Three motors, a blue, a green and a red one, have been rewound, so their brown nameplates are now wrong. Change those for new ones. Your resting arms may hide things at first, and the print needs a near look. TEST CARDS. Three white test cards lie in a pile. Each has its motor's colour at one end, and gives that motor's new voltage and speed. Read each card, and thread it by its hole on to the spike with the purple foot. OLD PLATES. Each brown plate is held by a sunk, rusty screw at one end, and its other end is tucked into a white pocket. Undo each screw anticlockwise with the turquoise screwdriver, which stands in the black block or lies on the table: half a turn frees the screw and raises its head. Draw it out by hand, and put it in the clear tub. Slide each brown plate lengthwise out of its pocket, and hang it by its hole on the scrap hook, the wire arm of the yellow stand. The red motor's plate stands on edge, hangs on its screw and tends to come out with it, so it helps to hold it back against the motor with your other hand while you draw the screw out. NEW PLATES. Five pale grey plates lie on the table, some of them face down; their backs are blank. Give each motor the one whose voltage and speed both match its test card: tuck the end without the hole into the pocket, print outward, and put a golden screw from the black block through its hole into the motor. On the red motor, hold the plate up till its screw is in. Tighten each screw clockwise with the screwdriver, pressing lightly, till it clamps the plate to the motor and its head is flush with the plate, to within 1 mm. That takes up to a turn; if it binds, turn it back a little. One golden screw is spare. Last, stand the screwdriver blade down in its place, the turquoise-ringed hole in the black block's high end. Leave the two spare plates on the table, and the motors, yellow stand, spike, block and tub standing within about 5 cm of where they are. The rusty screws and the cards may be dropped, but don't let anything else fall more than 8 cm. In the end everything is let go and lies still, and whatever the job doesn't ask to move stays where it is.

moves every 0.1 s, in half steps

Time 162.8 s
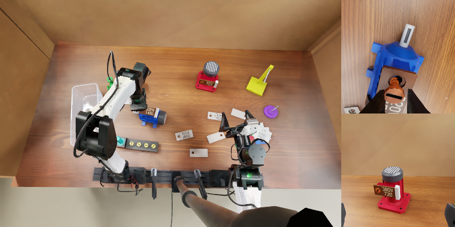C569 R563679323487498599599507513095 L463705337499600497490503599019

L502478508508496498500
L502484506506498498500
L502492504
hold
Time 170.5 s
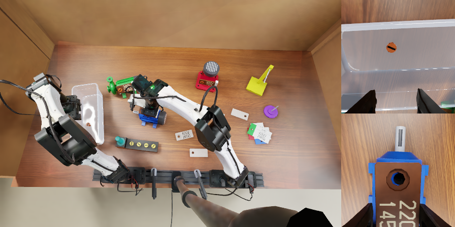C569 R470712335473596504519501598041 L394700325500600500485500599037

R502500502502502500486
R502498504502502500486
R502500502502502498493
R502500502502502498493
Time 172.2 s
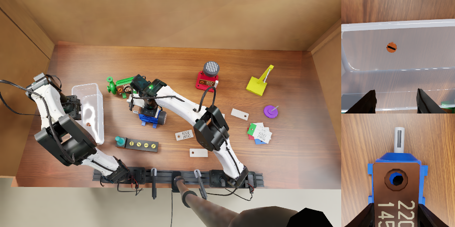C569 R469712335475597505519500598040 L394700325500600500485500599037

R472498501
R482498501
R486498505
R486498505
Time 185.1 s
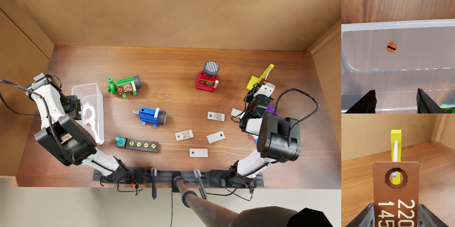C569 R607703364547524585588500452040 L394700325500600500485500599037

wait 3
R500496504
R498494506498500502490
R498494506
R500492506
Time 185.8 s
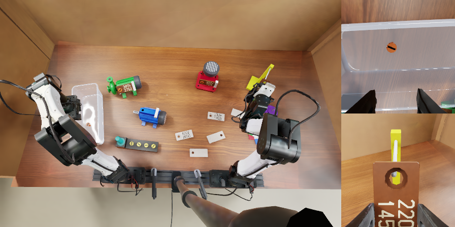C569 R607703364547525585588501452040 L394700325500600500485500599037

R500496510
R502496510
R503498512
R503498512
R503500514
R505502514
R505502514
R505502514
R503502514
R503502514
R503502514
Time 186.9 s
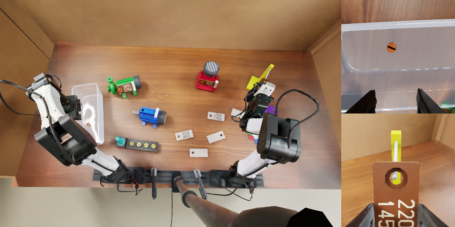C569 R607703365547524585588501452040 L394700325500600500485500599037

R502502508
R502502504
hold
hold
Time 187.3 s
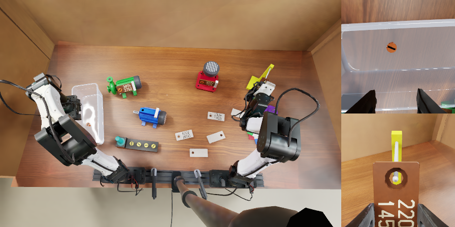C569 R608703365547524585588501452040 L394700325500600500485500599037

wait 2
R500502502
R502504504
R502506506
R502504506
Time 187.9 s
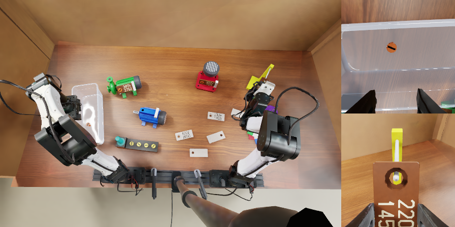C569 R608704366547525585588501452040 L394700325500600500485500599037

R502502508
R504500510
R507498512
R509498512
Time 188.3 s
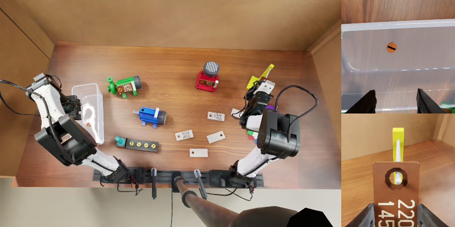C569 R608704368546525585588501452040 L394700325500600500485500599037

R509498512
R511500512
R512500509
R512500509
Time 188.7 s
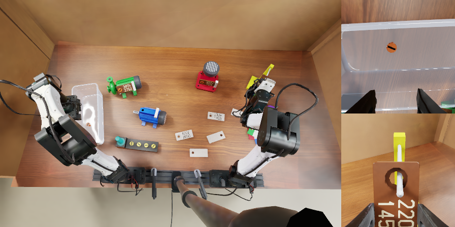C569 R609704370546524585588501452040 L394700325500600500485500599037

R512502509
R513504511
R513504511
R512504509
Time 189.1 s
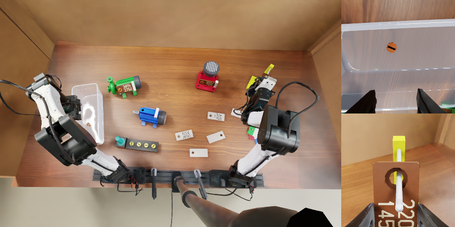C569 R611704373546524585588501452040 L394700325500600500485500599037

R512504509
R512504509
R508504506
R506504502
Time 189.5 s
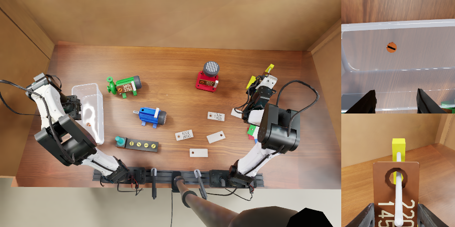C569 R612704374546524585588502452040 L394700325500600500485500599037

R504504498
R506504498
R506504498
R504504498
R504504498
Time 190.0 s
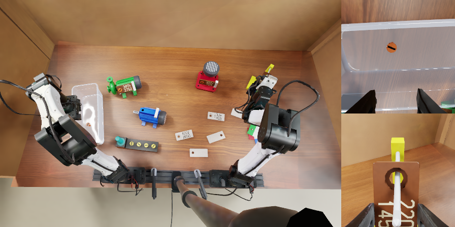C569 R612704374546524585588502452040 L394700325500600500485500599037

hold
hold
hold
hold
hold
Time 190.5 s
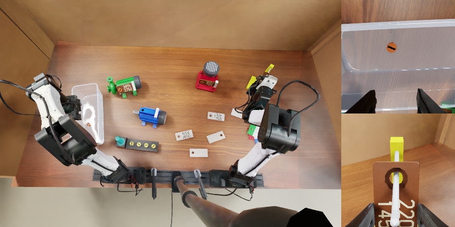C569 R612704374546524585588501452040 L394700325500600500485500599037

R500500500500500498515 L523498519510504506500
R500500500500500498515 L546494540521510511500
R500500500500500500510 L550490536521510511500
R489498481 L556478539527510513500
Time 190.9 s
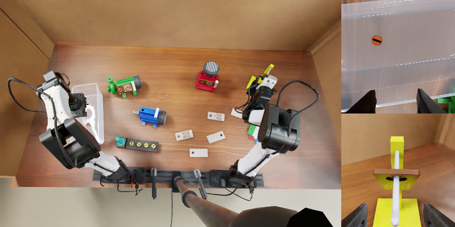C569 R612704374546524585588501452053 L398702330496600507491493599037

R476498461 L558478545531510515500
R474498457 L552482534525508511500
R469490447 L554486535525508511500
R463482444 L556490541529510513500
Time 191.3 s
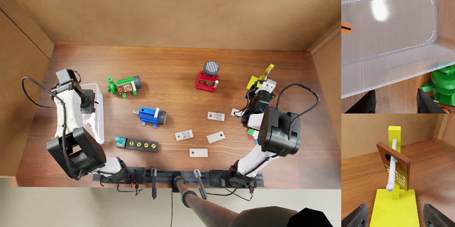C569 R610705368546526585588500452053 L407700339489596525500475597037

R466484452 L547492530523508511500
R468486450 L545496528523508513500
R467488444 L548500538527508517500
R470490449 L543502528521506513500
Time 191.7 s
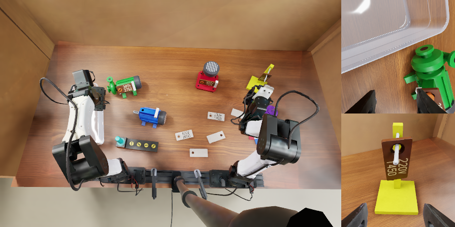C569 R605704361545526585588500453053 L417701347485590540510461592037

R480490467504504500500 L543508526521506513500
R489492481504504500500 L544510536527506515500
R491494482 L541510528521506513500
R491496484 L541512524519506513500
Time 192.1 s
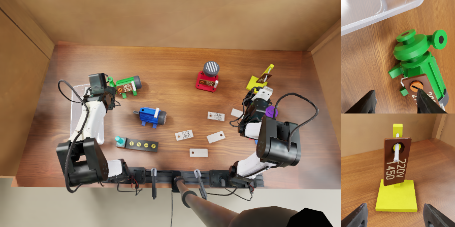C569 R605704360546525585588499453053 L425704353483583553519450585037

R489496485 L535510526521504515500
R489496485 L535512524521506513500
R493496488 L523510513513502511500
R498496494 L511514512508500510500
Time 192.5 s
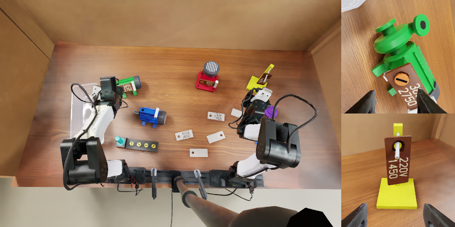C569 R604703358546524585588500452053 L431706358481575563526441577037

R500498496 L505516516506500508500
L503522514502500506500
L504522508
L504518508500500506500
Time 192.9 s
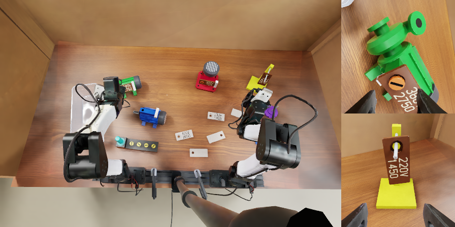C569 R604703358547524585588500452053 L432708361480573566527440575037

L504514510502500506500
L504516508
L504516508502502506500
L502512504
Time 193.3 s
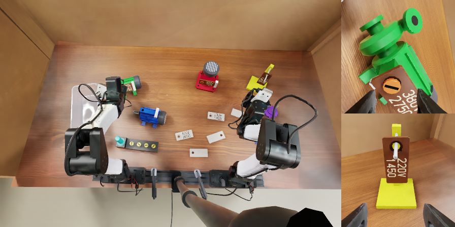C569 R604703358547524585588500452053 L433709364480571568528438573037

L500510498
L500508496
L500506498
L500506498
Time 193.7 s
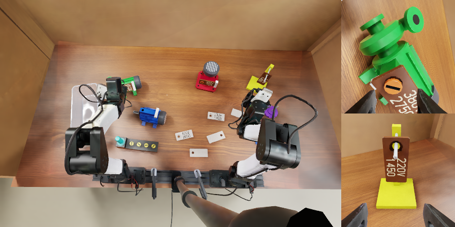C569 R604703358547524585588500452053 L433710364479571568528438573037

L500504498
L500504498
hold
hold
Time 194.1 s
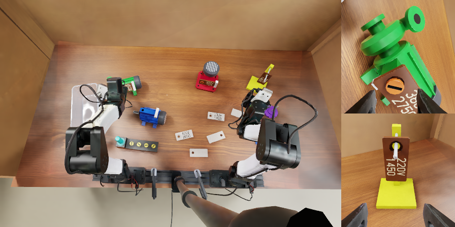C569 R604703358547524585588500452053 L433711363479571567530439573037

hold
hold
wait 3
L498504504
L496508508
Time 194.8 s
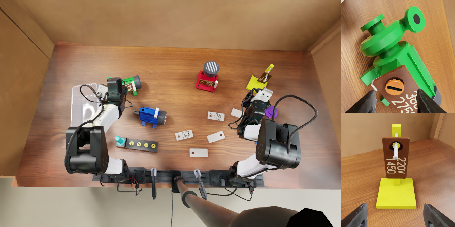C569 R604703358547524585588500452053 L433711364478570568530439573037

L496510508
L496508510
L495506514
L495504514
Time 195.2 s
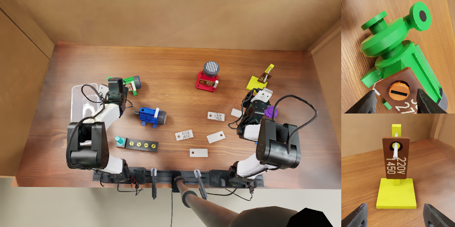C569 R604703358547524585588500452053 L433714365478571567530440574037

L495498512
L497490512
L499490512
L499490512
L497490512504500498495
L497490512502500498495
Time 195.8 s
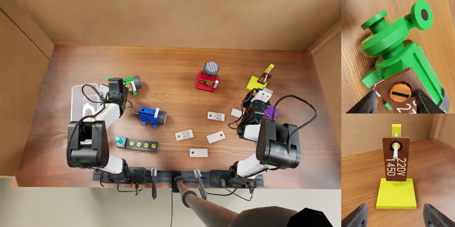C569 R604703358547524585588500452053 L433714365479571567530440574034

L498492510502500498490
L498492508502500498490
L498494506502500498490
L496498502500498500490
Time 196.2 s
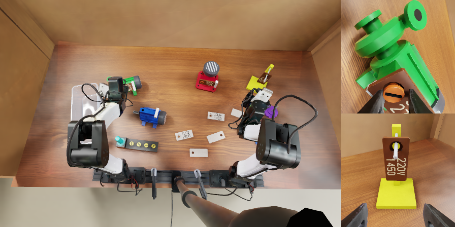C569 R604703358547524585588500452053 L433713366479571568531439573021

L496500500500498500490
L496500500500498500490
L496500500500498500495
L496500500500498500495
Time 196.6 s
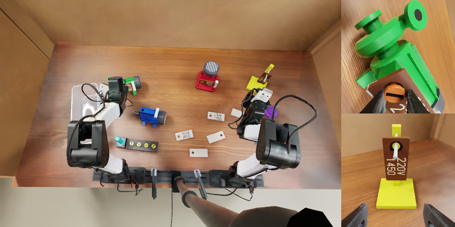C569 R604703358547524585588500452053 L433713366479571568531439573019

L496500500500498500495
L496500500500498500505
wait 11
L496498498502492494500
L498498498503486486500
L498496496505480482500
L498494496507478478500
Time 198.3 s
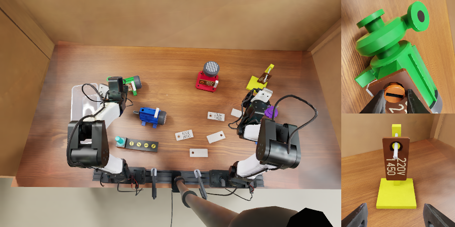C569 R604703358547524585588500452053 L433713366480571567524437574019

L498492494507476478500
L500490490507476478500
L500488490507476476500
L499488488507476476500
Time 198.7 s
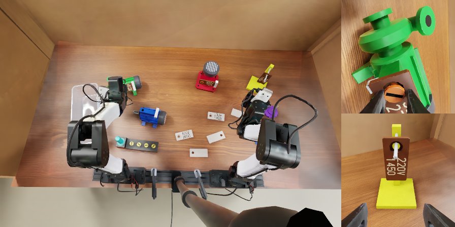C569 R604703358547524585588500452053 L433713366480571567511433574019

L501482482509474474500
L505478478509472474500
L505474474511470471500
L507474472511470471500
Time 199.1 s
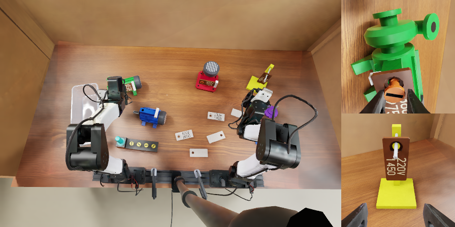C569 R604703358547524585588500452053 L433711365480572567493431572019

L505476472511468471500
L505474470511468471500
L503484474507476480500
L503492478505484488500
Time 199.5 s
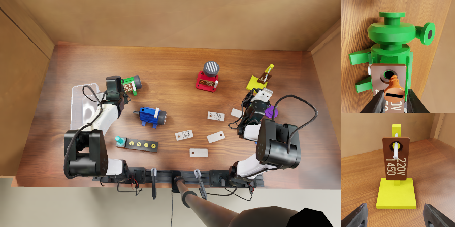C569 R604703358547524585588500452053 L433708363480571568475429566019

L503500480502490494500
L503502480500494498500
L505502480
L505502480
